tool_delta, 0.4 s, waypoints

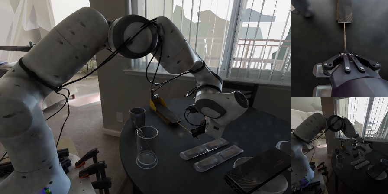R 261 523 728, -26 82 51, 90 1 43, 5. Camera 562, 0 39 92, 100 -1 0

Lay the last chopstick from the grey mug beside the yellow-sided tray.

R511501507500501499495
